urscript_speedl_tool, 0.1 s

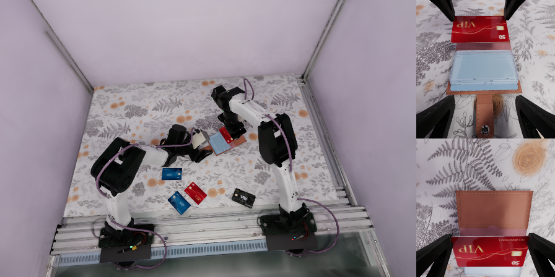R 90 855 530, 13 99 8, 48 1 -88, 84. L -26 881 463, 75 55 37, 45 -1 -89, 71. Camera 912, -2 87 50, 100 2 0

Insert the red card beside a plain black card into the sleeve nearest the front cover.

speedl(in_tool([0.004, 0.000, -0.002, 0.00, 0.00, 0.00]), a=5) # right
rq_move(64) # right
speedl(in_tool([-0.004, 0.001, 0.000, 0.00, 0.00, 0.00]), a=5) # left
rq_move(64) # left
